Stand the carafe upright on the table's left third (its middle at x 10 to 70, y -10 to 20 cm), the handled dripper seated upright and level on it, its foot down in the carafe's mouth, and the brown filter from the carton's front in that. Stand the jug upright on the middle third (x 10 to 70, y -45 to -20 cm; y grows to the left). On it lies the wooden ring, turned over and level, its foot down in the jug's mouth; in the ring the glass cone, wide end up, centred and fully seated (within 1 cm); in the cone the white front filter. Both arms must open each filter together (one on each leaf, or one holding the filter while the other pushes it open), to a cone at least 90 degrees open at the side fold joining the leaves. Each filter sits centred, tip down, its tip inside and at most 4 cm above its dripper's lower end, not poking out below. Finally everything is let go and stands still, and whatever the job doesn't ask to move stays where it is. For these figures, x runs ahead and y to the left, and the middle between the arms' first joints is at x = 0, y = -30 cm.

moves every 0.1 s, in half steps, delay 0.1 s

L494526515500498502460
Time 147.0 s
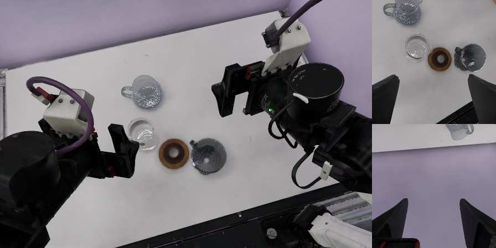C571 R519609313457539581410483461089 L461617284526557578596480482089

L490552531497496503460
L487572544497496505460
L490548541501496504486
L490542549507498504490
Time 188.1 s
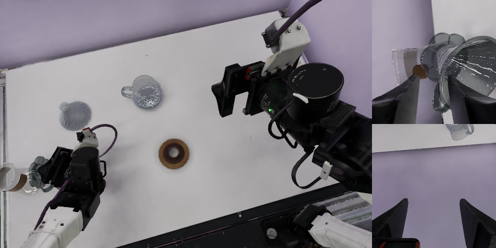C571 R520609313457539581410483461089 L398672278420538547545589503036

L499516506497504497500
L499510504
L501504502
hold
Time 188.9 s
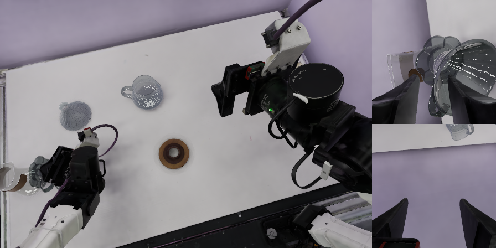C571 R520609313457539581410483461089 L397674279422540548546589501030

L500500500500500500477
hold
hold
hold
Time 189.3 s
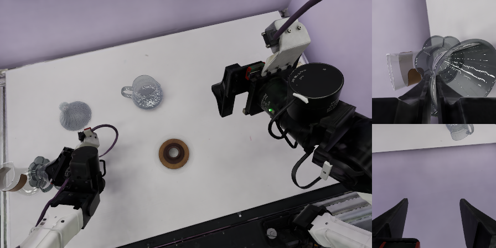C571 R520609313457539581410483461089 L397675279422540548546589501005

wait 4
L502494499
L504490499
L506484500
L507480498
L509474498
L512470501
L509470506
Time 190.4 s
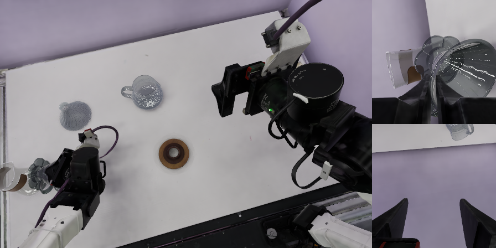C571 R520609313457539581410483461089 L398675277422541547546589498005

L508470510506498500496
L505468512508498500496
L505470512510498501496
L505468514510498501496
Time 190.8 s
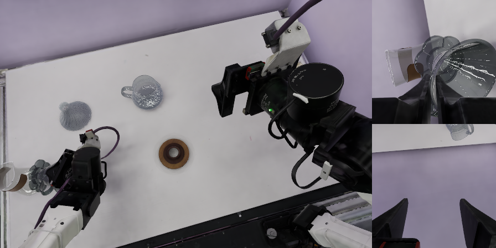C571 R520609313457539581410483461089 L398675277422543546546588496005

L505468514512498501496
L503470513510498501496
L500478508508498502496
L498488501
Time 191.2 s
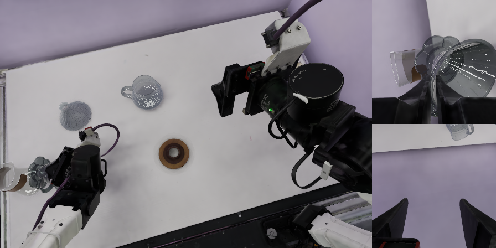C571 R520609313457539581410483461089 L399672278422542547547588499005

L497498497
hold
hold
hold
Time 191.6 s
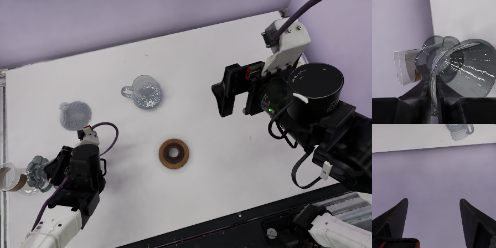C571 R520609313457539581410483461089 L399671278422540547546589501005

hold
hold
L515482500
L529462499
L541442500500498498496
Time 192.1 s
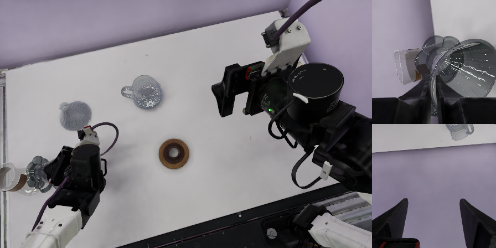C571 R520609313457539581410483461089 L400670278422540547546589500005

L542430496505496497496
L523432483508486492496
L505440470511478488496
L484450465517470484496
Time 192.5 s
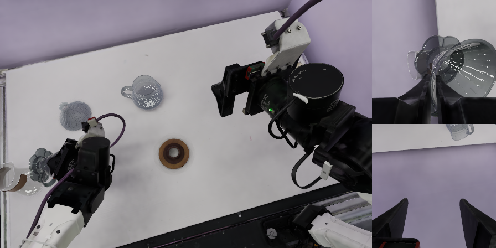C571 R520609313457539581410483461089 L407659281423540549548587505005

L476454465521466481496
L470460465524464479496
L465460466524462477496
L467460467526462478496
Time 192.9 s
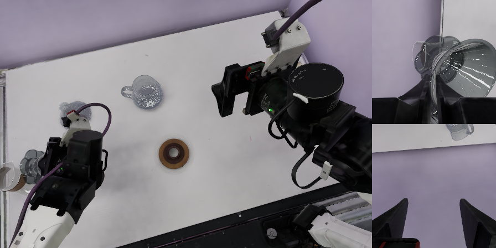C571 R520609313457539581410483461089 L405650279420541543554581523005

L469460467527462476496
L471462468527464474496
L472462470527466474496
L474466471528466472496
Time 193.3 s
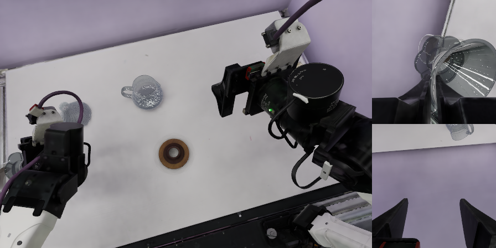C571 R520609313457539581410483461089 L400642276417543535555570545005

L478470472528468472496
L480474472528468470496
L480480472528468470496
L480484474528468470496
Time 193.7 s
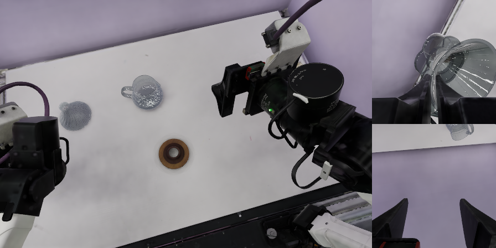C571 R520609313457539581410483461089 L395635274416547528552556564005

L481488477528468470496
L483492477528468470496
L485496480529468468496
L484504481529468468496
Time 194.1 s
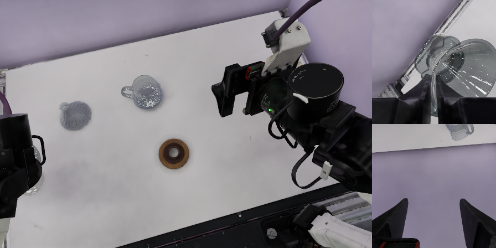C571 R520609313457539581410483461089 L391630271417551522546538580005

L484508483529468468496
L485514486529470468496
L487516486529470468496
L486518488531470469497
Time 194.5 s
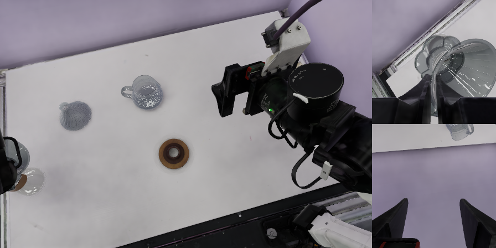C571 R520609313457539581410483461089 L387629268420558517534521592005

L488518491533470469496
L488520491535470470496
L488520491537470470496
L488520491537470468496
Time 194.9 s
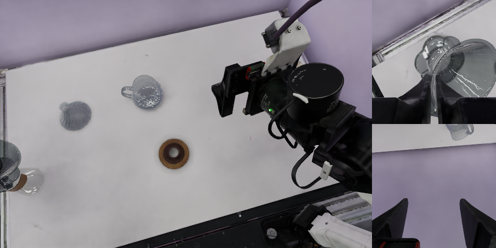C571 R520609313457539581410483461089 L383631266424564513520504598005

L487522493539468469496
L489528495537470468496
L490530498537470468496
L490534498537470470496
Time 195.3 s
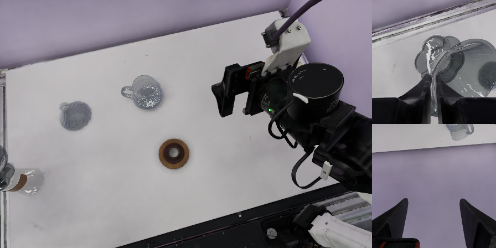C571 R520609313457539581410483461089 L379632263429570512503486599005

L490534499538470471496
L491538502538472471496
L493536504536474472496
L496532507531480475496
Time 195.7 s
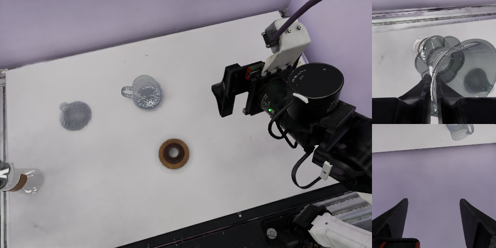C571 R520609313457539581410483461089 L376635261435575512484472595005

L501530511525488482496
L505530512519492484496
L505532512516496487496
L503530511513496489496
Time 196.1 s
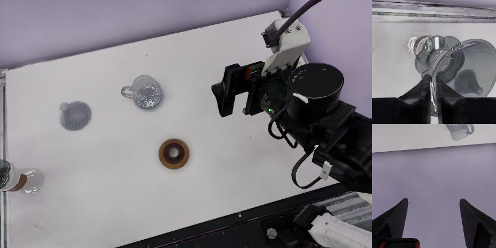C571 R520609313457539581410483461089 L375638260438578513475465590005

L502532509513496491496
L502524507511498490496
L504518507510500492496
L504512507508500494496
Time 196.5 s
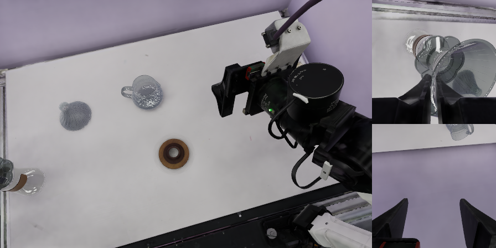C571 R520609313457539581410483461089 L375641261440578514472463589005

L506514508506502493496
L507514506506502493496
L505514505506502493496
L505512505504500493496
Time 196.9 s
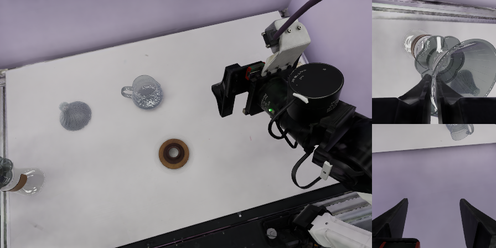C571 R520609313457539581410483461089 L375641261440579515472462588005

L503506503
L501502502
hold
hold
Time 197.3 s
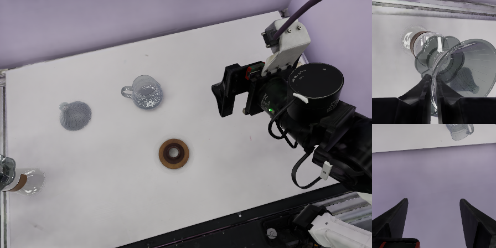C571 R520609313457539581410483461089 L375642261442580517471461587005

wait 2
L491506496
L485510492
L485510492
L489514493
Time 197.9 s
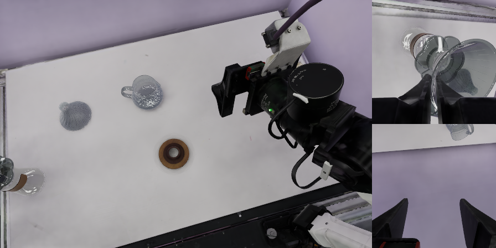C571 R520609313457539581410483461089 L374643261442580516469460586005

L491514496498506501496
L491516494498506501496
L493516494498506501496
L496514499500506502496
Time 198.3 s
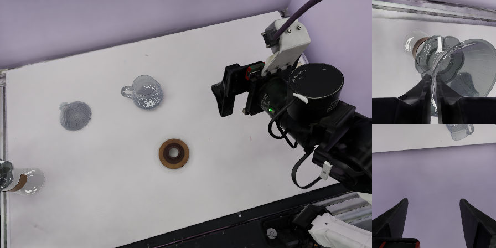C571 R520609313457539581410483461089 L372645259442580515468461586005

L500508502499508504496
L502502500499506504496
L502498500499506504496
L502494500499506504496
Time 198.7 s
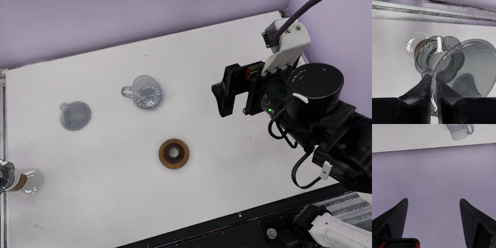C571 R520609313457539581410483461089 L372647259443580516469461586005

L502496499500506502496
L502498499498506501496
hold
hold
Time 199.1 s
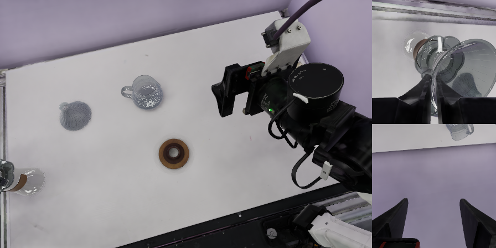C571 R520609313457539581410483461089 L372647260442580517470460587005

hold
hold
hold
L500504500
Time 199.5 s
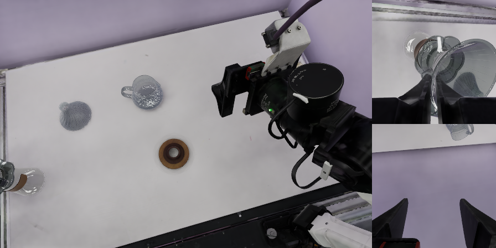C571 R520609313457539581410483461089 L372647259442580517472461588005

L500510500
L500514500
L500516502
L500514502
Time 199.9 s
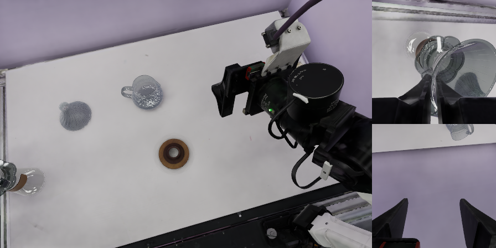C571 R520609313457539581410483461089 L372649259443580516471462588005

L497512503
L497512503
L498518501
L498516500
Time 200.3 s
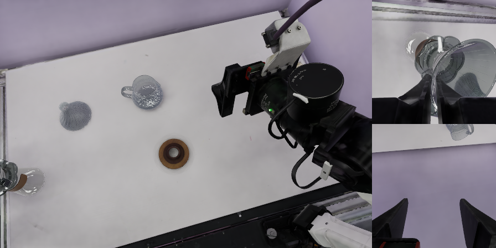C571 R520609313457539581410483461089 L372650259442579518472460587005

L500500500500500500496
hold
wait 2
L500500500500500500524
L500500500500500500524
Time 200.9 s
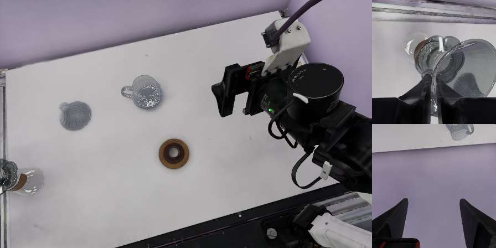C571 R520609313457539581410483461089 L372650260441579519472459587006

L500500500500500500521
hold
hold
hold
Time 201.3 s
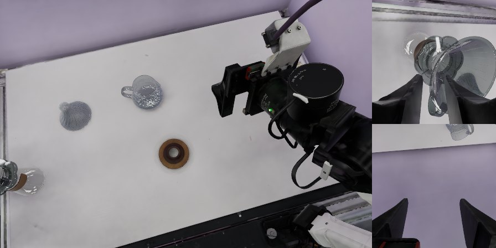C571 R520609313457539581410483461089 L372650260441579519472459587028

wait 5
R493514496497496497475 L501488494500500500507
R485530492496492493475 L505476489500500500507
R473554485491486487482 L507456479500500500505
R462578480488480482500 L509434471
